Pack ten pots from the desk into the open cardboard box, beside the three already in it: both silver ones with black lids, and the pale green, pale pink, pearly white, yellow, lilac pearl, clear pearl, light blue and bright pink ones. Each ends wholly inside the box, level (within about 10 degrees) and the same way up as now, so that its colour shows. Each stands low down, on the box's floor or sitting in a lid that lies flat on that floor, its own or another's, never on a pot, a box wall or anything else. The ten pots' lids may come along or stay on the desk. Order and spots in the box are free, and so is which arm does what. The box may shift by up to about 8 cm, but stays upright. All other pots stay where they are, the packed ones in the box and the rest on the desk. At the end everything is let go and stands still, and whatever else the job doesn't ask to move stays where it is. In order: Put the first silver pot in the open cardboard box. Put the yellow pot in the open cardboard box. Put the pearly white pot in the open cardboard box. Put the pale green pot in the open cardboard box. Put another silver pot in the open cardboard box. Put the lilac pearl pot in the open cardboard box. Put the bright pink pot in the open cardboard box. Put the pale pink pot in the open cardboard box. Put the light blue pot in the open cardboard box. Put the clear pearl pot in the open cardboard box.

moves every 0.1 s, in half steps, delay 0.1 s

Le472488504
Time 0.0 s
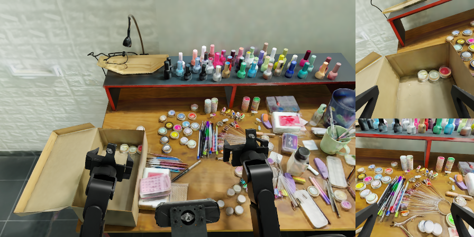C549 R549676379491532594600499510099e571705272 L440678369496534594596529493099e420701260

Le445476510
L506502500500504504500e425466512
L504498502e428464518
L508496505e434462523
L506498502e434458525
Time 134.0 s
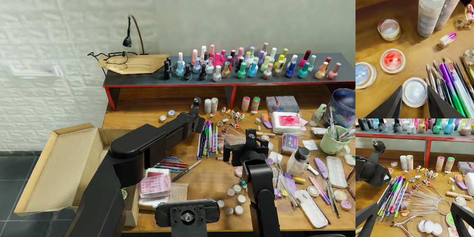C549 R549676379491532594600499510099e571705272 L515711428525577559593499462033e460639345

L498442494500502498490
L485420493500500498490
L463402491502496498490
L460402479502496496490
L463408463500498494490
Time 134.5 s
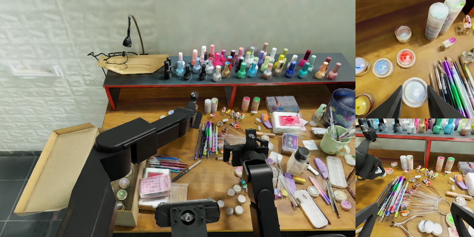C549 R549676379491532594600499510099e571705272 L509699425520577560594502466033e450633346

L463412457500498494490
L465422459
L467434463500500494490
L482458476
L499474490
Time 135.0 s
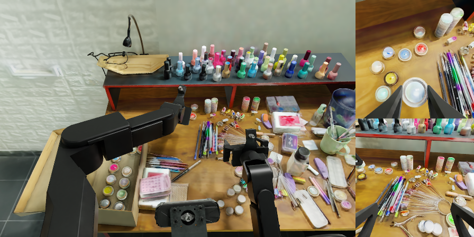C549 R549676379491532594600499510099e571705272 L499685417519577561595501470033e433626345

L506482497
L506484497
L504482498
L504482498
L502484500
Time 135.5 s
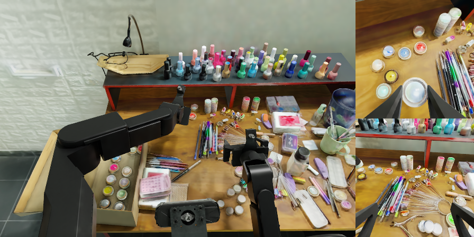C549 R549676379491532594600499510099e571705272 L499684416520577560595500469033e431625345

L498492502
L496498500
L496500502
L496500502
hold
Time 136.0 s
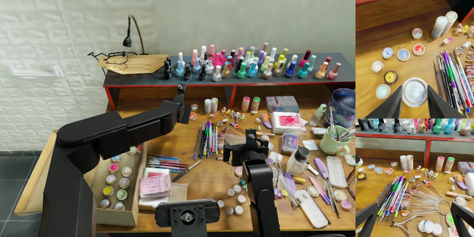C549 R549676379491532594600499510099e571705272 L499682416521577561595499469033e431624345

hold
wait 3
L483488491500498502490
L468478479500494502490
L454468468502494500490
L453470460502496498490
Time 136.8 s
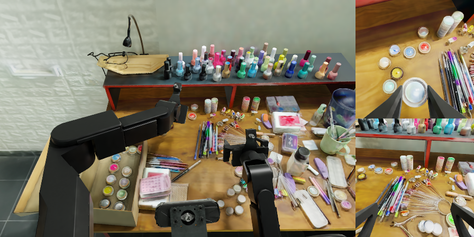C549 R549676379491532594600499510099e571705272 L494680414517577562596500473033e427623344

L454478452500498498490
L454482452500498500490
L452486452500496500490
L452490452500496500490
L450496452500496500490
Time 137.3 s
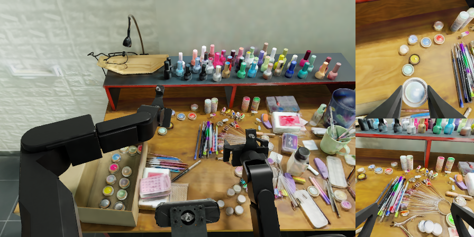C549 R549676379491532594600499510099e571705272 L479675405513577563598500480033e412620338

L450498452500496498490
L450504452500496498490
L448510452498496500490
L448516452498496500490
L448522450498496500490
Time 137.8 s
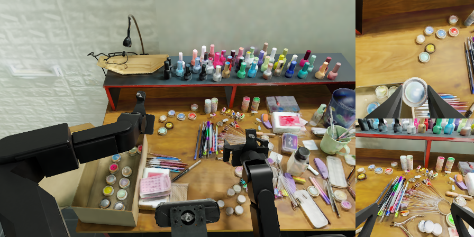C549 R549676379491532594600499510099e571705272 L464673396509576564599500486033e399619330

L448526448496496500490
L448524450498496500490
L454534454500496500490
L455548456498496500490
L471566466496496500490
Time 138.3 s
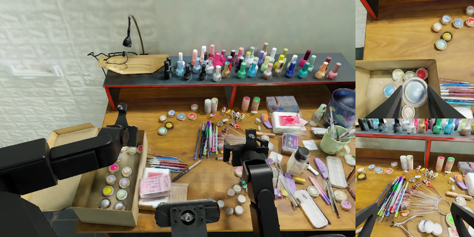C549 R549676379491532594600499510099e571705272 L450678386506576564600500492033e388622320

L480574476
L493580483498498500490
L491584491
L488556499
L492550501
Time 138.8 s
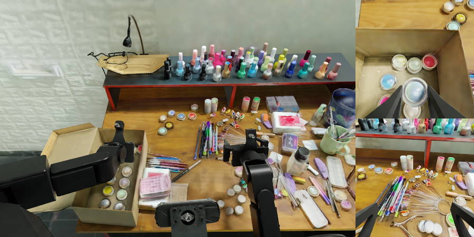C549 R549676379491532594600499510099e571705272 L447694381505577563600498494033e386631316

L498548504
L496558502
L500546498
L506534502
L508532503
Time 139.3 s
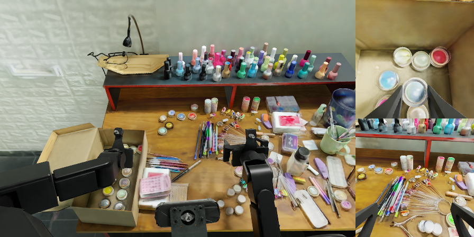C549 R549676379491532594600499510099e571705272 L445701381504577564600499495033e386636315

L508538499
L508534499
L508528501
L508530501
L508532501
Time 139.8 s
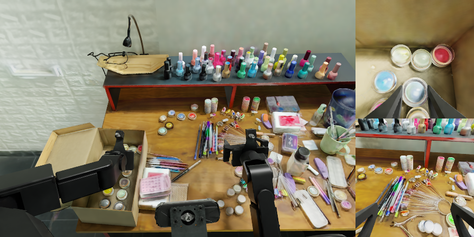C549 R549676379491532594600499510099e571705272 L445706381504577564600499495033e387638315

L508530501
L508522499
L508516499
L508514501
L510514501
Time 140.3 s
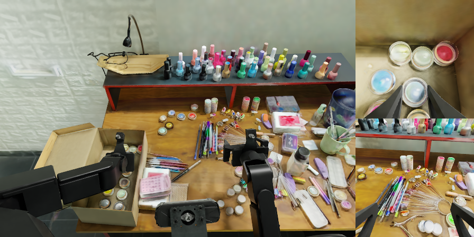C549 R549676379491532594600499510099e571705272 L445708382504577564600499496033e387640315

L508514499
L508510497
L502506498
hold
hold
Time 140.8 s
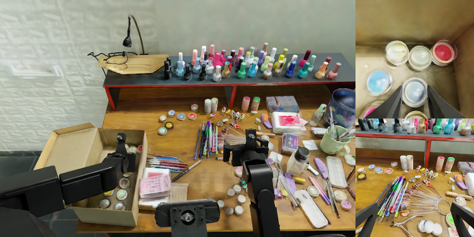C549 R549676379491532594600499510099e571705272 L446709382504577564600499495033e388641316

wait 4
L500500500500498500516
L500500500500498500516
L502500500500500500514
hold
hold
hold
